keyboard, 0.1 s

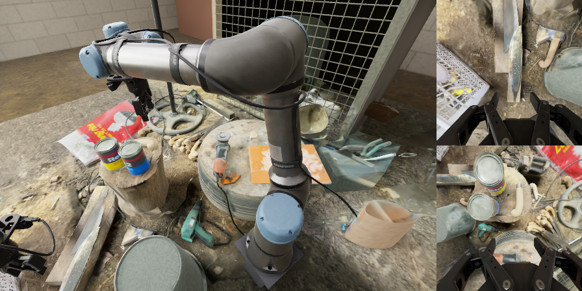R -289 444 700, 6 100 2, -4 -2 100, 88. L -582 687 208, 5 100 -2, 100 -5 3, 74. Camera 919, -1 66 75, 100 1 0

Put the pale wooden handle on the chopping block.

esc
